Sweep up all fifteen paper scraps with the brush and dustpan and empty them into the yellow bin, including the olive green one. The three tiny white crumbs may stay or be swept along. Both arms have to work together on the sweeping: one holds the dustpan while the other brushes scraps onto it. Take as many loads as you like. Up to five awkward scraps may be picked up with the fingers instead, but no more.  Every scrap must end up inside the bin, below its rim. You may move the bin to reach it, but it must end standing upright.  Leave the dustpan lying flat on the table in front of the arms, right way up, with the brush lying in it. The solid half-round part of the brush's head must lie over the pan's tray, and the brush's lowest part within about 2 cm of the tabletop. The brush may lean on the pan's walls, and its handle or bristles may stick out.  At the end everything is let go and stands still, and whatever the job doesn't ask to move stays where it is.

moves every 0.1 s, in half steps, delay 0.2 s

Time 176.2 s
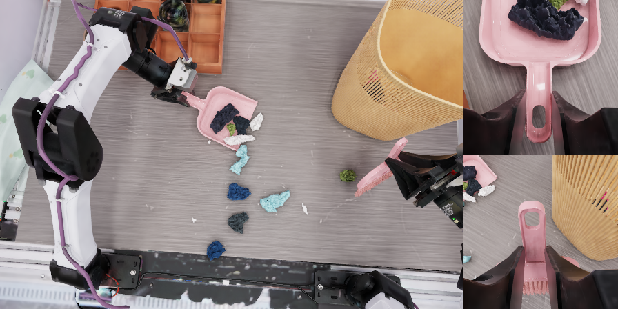C580 R574636277453533582587503549022 L474677319573561470463498407025

R521482488506500494490
R518478493508498493490
R516476495508498493490
R516476497508498493490
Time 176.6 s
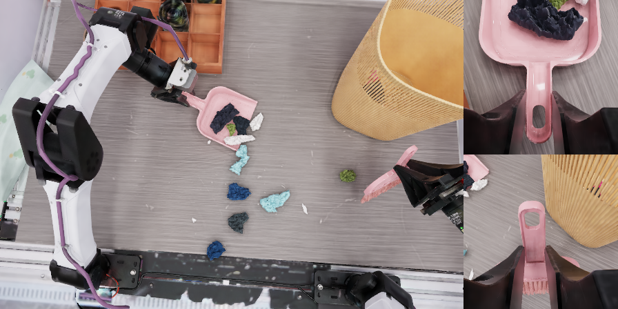C580 R579637274456535583589504545022 L474677319573561470463498407025

R516476497508500493490
R514476497508500493490
R510476499508498493490
R504476502508496493490
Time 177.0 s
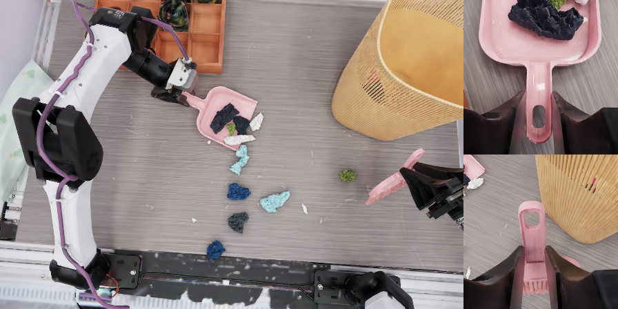C580 R581637273458534584590503543022 L474677319573561470463498407025

R502476504508496493490
R500476506508496493490
R502476506506496494490
R502476506506496494490
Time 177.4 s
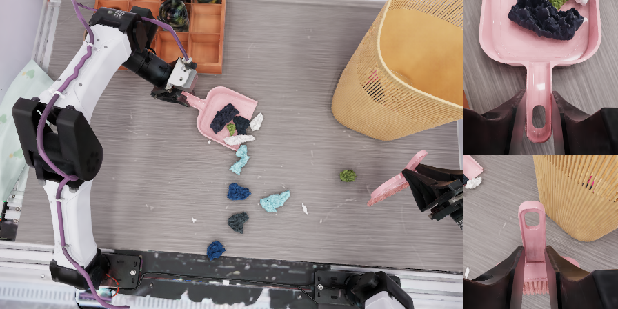C580 R582637273458534584590503543022 L474677319573561470463498407025

R502480504506496494490
R498490502504498496490
hold
hold
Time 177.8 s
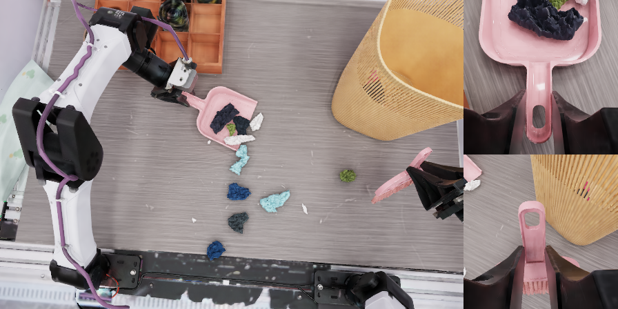C580 R582634274458533584590499545022 L474677319573561470463499407025

hold
hold
hold
hold
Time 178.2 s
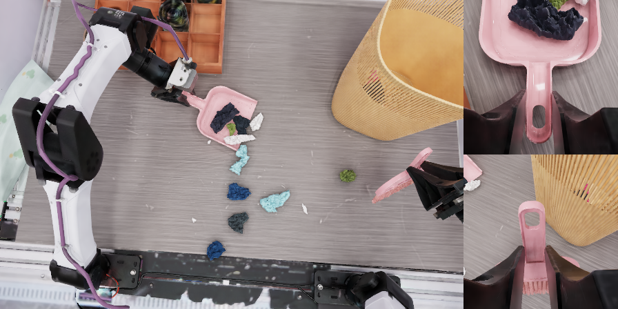C580 R582634273458533585590499545022 L474677319573561470463499407025

hold
R475504514502492504490
R448504528504484506490
R426506537507478508490
R423510544507480510490
R429508547507484510490
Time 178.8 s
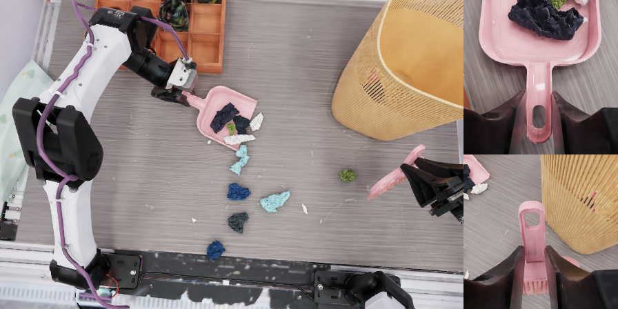C580 R574633276449530581585499553021 L474677319573561470463499407025

R435506551507488510490
R436504555509488509490
R436506557509488509490
R436506557509488507490
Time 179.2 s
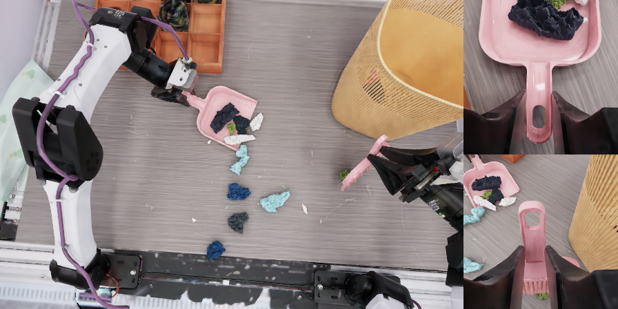C580 R561633281437525573576501565022 L474677319573561470463499407025

R436504559511488507490
R434500559513488507490
R434500557513488509490
R432500557513486509490
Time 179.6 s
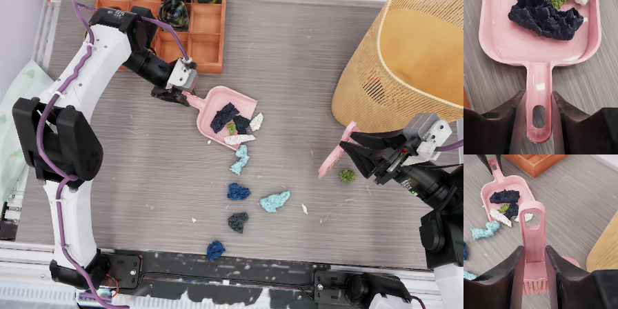C580 R548635288427520565567503574022 L474677319573561470463499407025

R430498557515486509490
R430494557515486509490
R430486557517488509490
R436474559521490509490
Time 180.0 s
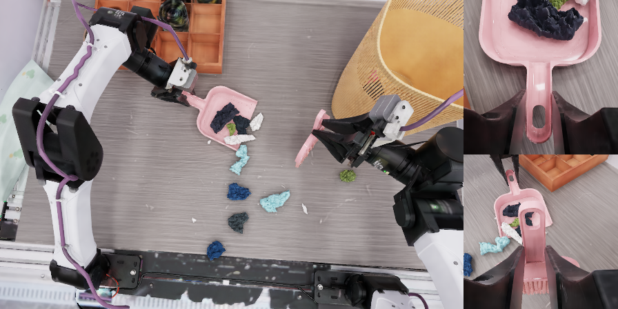C580 R536639294418517555557506582022 L474677319573561470463499407025

R446466556523492508490
R456466551523494506490
R473468540518500505490
R478476534516502505490
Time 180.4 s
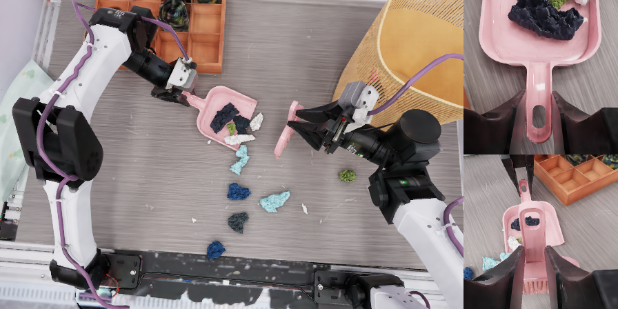C580 R526640299413512548549505587022 L474677319573561470463499407025

R482482529512504503490 L500498500502500502490
R482490531510504503490
R484492531508504503490
R486490529510506503490 L500498500502500504490
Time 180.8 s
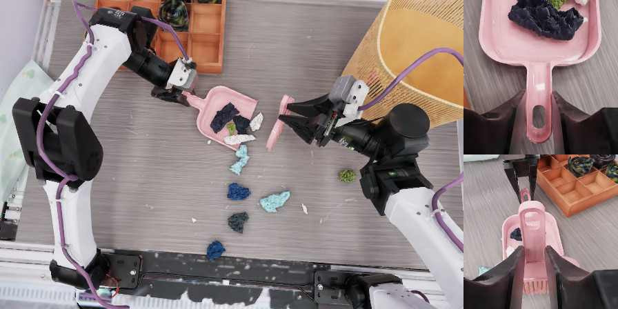C580 R522640301412510546546503589022 L474677319573561470463499407025

R488488529510506503490
R486486529510506503490
R488488529510506503490 L498502496500502506490
R494486527510506501490 L498506496500502506490
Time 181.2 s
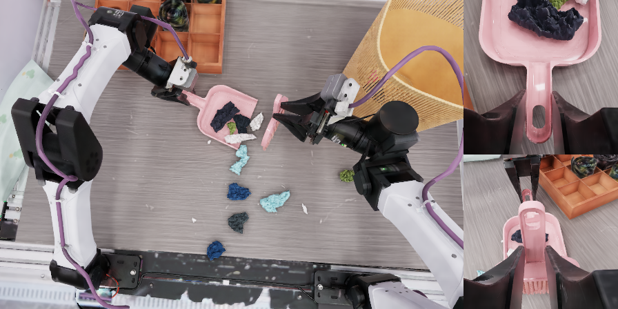C580 R520641302411509544545503589022 L474676320574561472464500407025

R498482522510508501490 L498508496
R502480522508508501490 L498506496
R502480522508508501490 L498504498
R501480520508508501490
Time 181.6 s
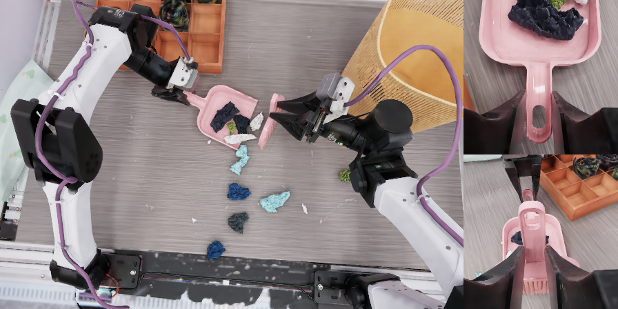C580 R519642303411509544544503590022 L474676319572563471463500407025

R501482518508506501490 L498502500
R501492512504504502490 L498502500
R500498506
hold
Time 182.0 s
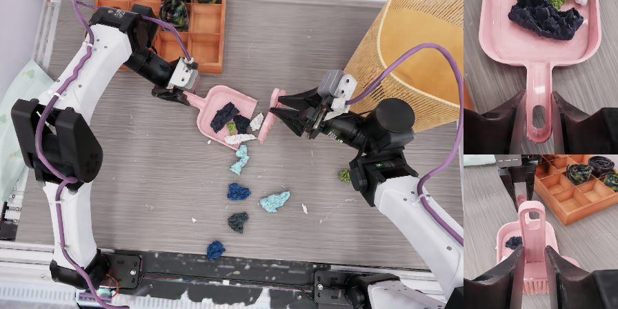C580 R519639305412506547547500588022 L474676319572563471463500407025

hold
hold
hold
hold
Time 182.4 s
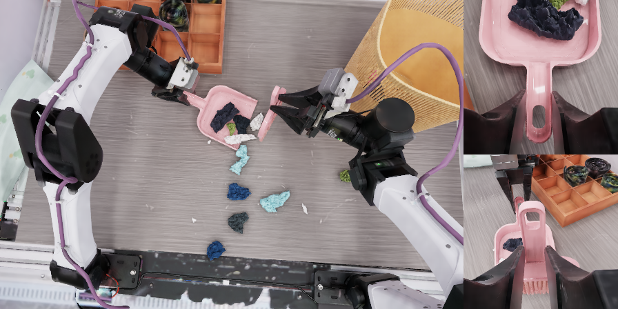C580 R519639306412506547547500588022 L474676319572563471463500407025

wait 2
R502526498502500500490 L498504500
R504552496504500500490 L498508500
R504564496 L498508500
R505570490 L498508500
R505554490 L498508500
R505538490500500500490 L498508500
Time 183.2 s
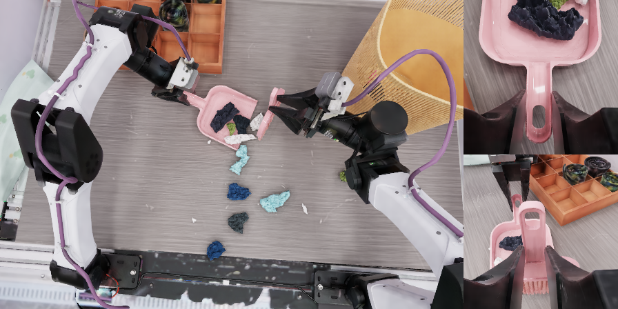C580 R519646306412506547547500588022 L474676319572563471463500407025

R495530492498498498490 L498508500
R486530495494494498490 L498508500
R466526500494490498490 L498508500
R448520508494486498490 L498508500
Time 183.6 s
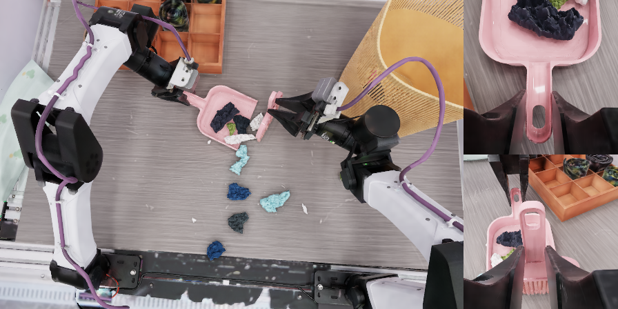C580 R518649307412505547547499588022 L474676319572563471463500407025

R443506514498484498490 L498508500
R447500516500486498490 L498506500
R459502511498490498490 L498506500
R466508506494492496490 L498506500
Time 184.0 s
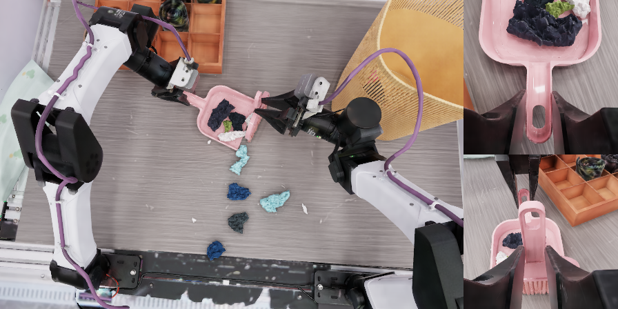C580 R510650309409505541541499591022 L474676319572563471463500407025

R472506506492494497490 L498506500
R474504506490498497490 L498506500
R476498504488498495490 L498506500
R478492500486498495490 L500506498
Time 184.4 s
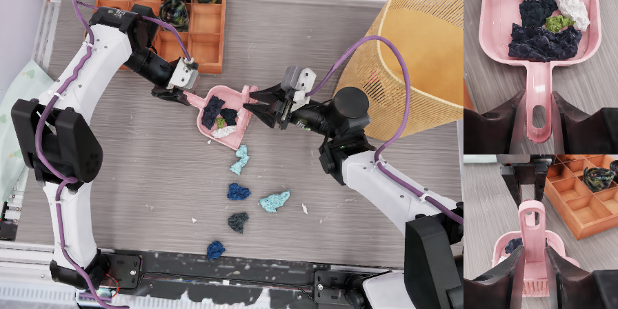C580 R504649310407505537537499593022 L474677319572563471463500407025

R490466499492498497490 L500504498
R500438494498498498490
R509412489506498502490
R509416489508498501490
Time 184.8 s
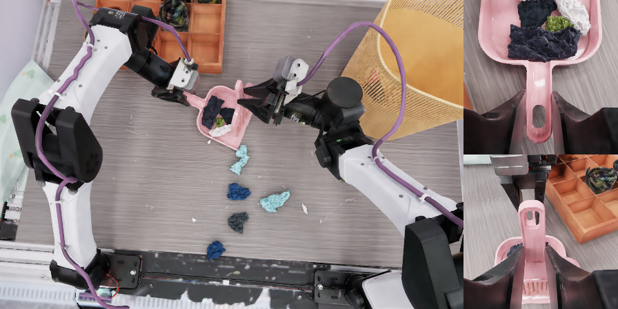C580 R502647312407509537537503593022 L474677319572563471463500407025

R536436477508504501490
R564470467502510500490 L500498500
R577494460496514498490
R591506453494516498490 L502496500
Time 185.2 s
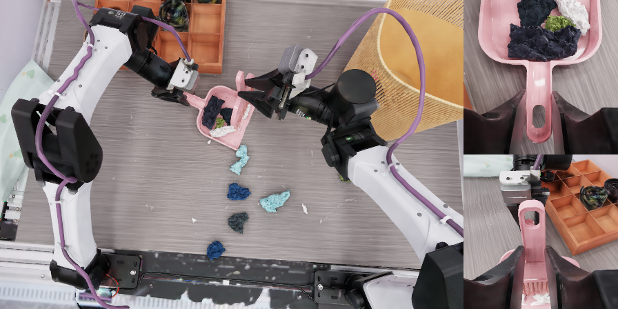C580 R504635311408504538538498592022 L474677319572564471463500407025

R589508453494516498490
R581512454494514498490
R583510452494516498490
R579512452494514498490
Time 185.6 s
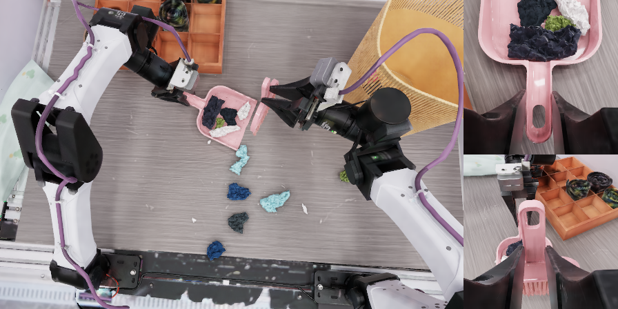C580 R517633306412504547547497588022 L474677319572564471463500407025

R575516451492514499490
R553518460492508499490
R542522465490506499490
R536526467490504499490
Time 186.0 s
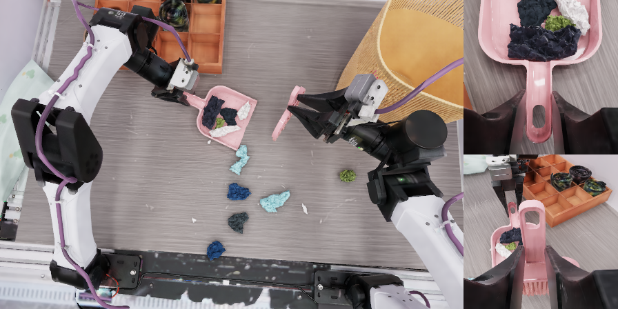C580 R529631302417503555555496583022 L474677319572564471463500407025

R538530467488504499490
R538526467490504499490
R530524470490504499490
R524526470490502499490
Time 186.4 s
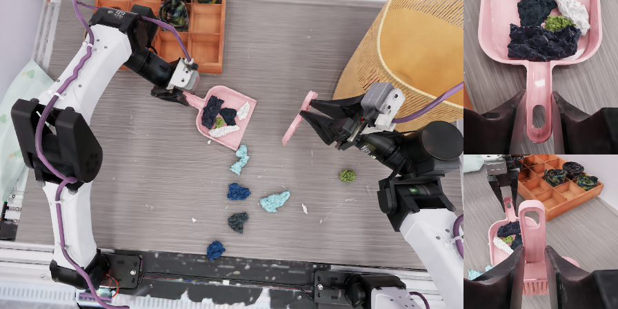C580 R534631300419504558558497582022 L473677319571564471463499407025

R520528472490502499490
R522528474490502499490
R522530474490502499490
R518528475492502499490
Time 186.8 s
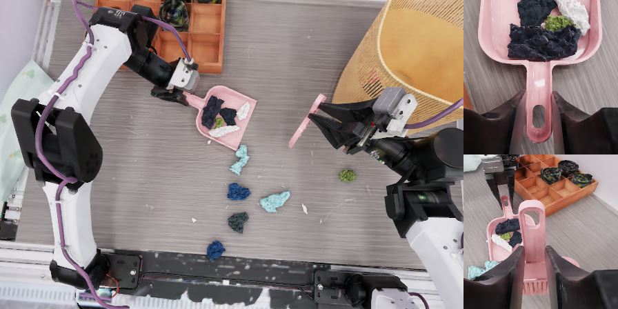C580 R536630298420504560560497580022 L473677319571564471463499407025

R512528477492500499490
R507528479492498499490
R505528484492498499490
R507528483492500499490
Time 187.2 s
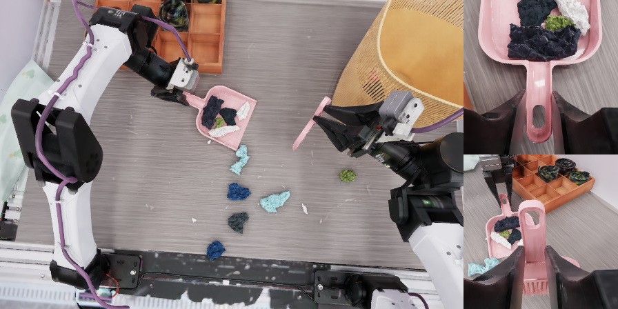C580 R538630297420504560560497580022 L473677319571564471463499407025

R507528483492500499490
R505524486492500499490
R501514490
R500506496
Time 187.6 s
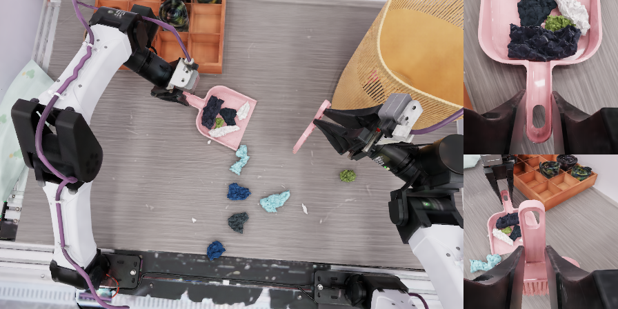C580 R539633295421506560561500580022 L473677319571564471463499407025

hold
hold
hold
hold
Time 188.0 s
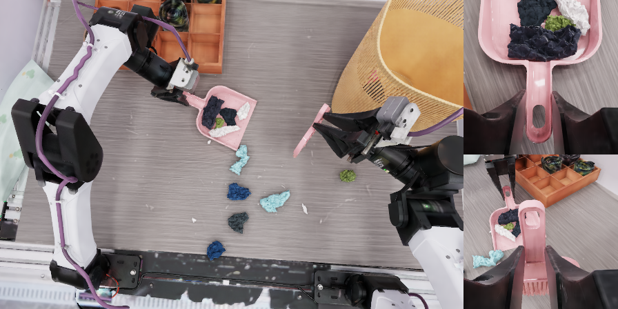C580 R539634295420507560560500580022 L474677319571564471463499407025

hold
R508500475502510502490 L498476498495494484490
R515500451502522502490 L496454494490490471490
R518498441502528502490 L503428492490484469490
R519488453502530502490 L507408487490480473490
R522494468498530504490 L513392485494478478490
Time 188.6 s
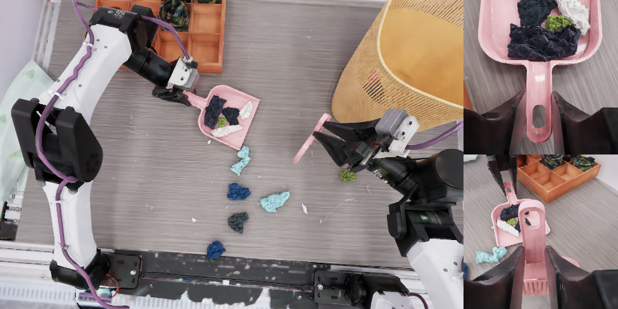C580 R540635287423506564564498577022 L475674319577557471465499406025

R515514483488524505490 L515396487499482484490
R513522481486522505490 L520384493505478486490
R513518479486522505490 L521386490505476486490
R514516471490524505490 L527388484501474486490
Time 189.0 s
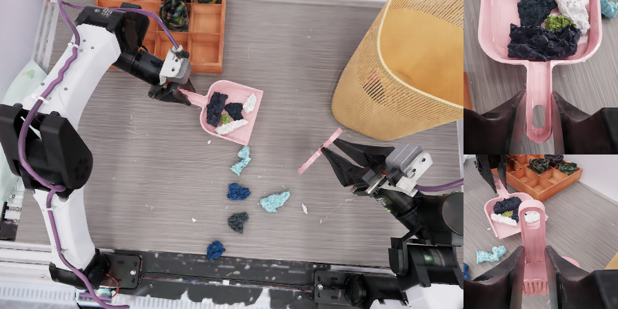C580 R542632282431504572572495570021 L476664317583551476474498404025

R510512477490520505490 L525404490503478488490
R510512477490520505490 L529402492505478486490
R513514479488522505490 L531404488505474486490
R516520473488526505490 L535400483503472486490
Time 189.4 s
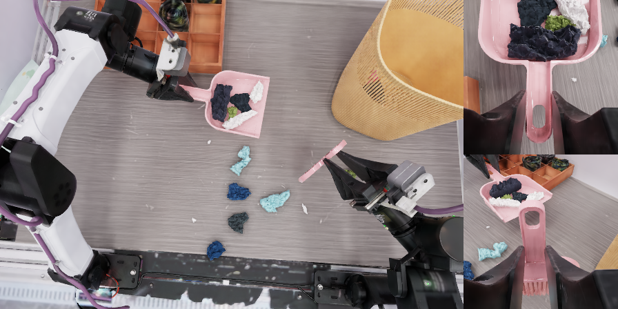C580 R543631276436502577577494564021 L480652314587547484484497401025

R515516479488520505490 L529412490507478487490
R517514479490522505490 L534404496511476485490
R519516479488524505490 L536410493511472485490
R518518471488526507490 L541412485507468485490
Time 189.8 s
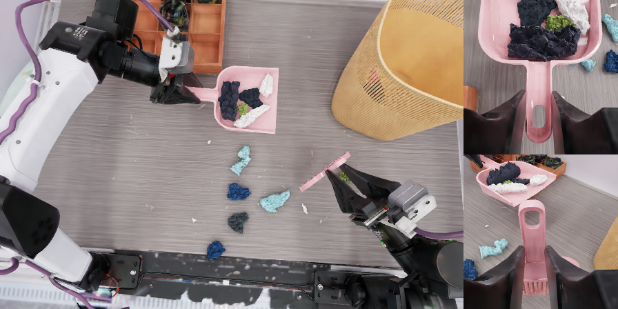C580 R544632271442502582581494558021 L484641310590544493494496400025

R515514479490522507490 L547400483513466485490
R516514495490518505490 L549392490517462487490
R515522509486514503490 L546396495517458487490
R511516509488510503490 L533418510517462489490
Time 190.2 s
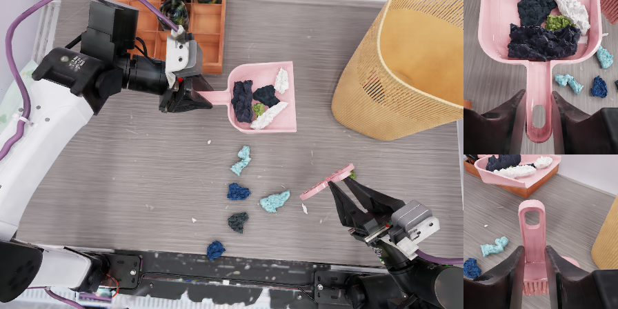C580 R545632266448502585585495552021 L492631303592538501503494400025

R507508510492508505490 L531422510515460489490
R505504508494506504490 L531420510515458489490
R503500508496504504490 L538412501515454487490
R500496504 L528416504517460487490
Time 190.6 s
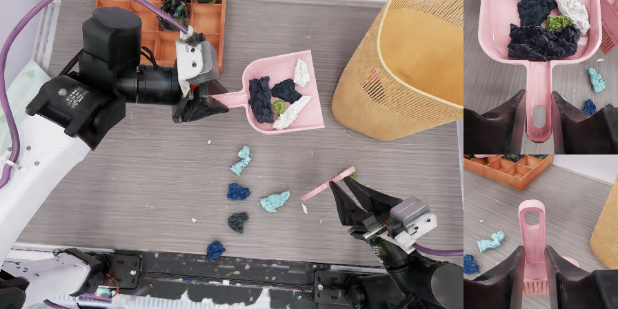C580 R547635267451505587587498549021 L499623299593536511514494401025

R498494502 L527408506519458485490
R498490500 L525406510519454485490
R498490500 L531402508519450483490
R498490500 L525408508521458482490
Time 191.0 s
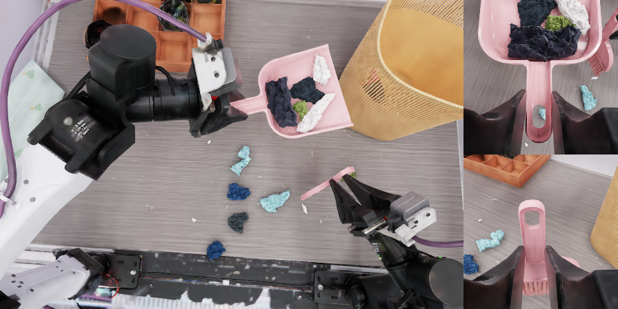C580 R547635268452507587588500548021 L505615294591534522525495403025

R498490500 L525390516522456478490
R498490500 L528376524526452474490
R498492500 L538360521526448472490
R500494500 L532374520526456472490
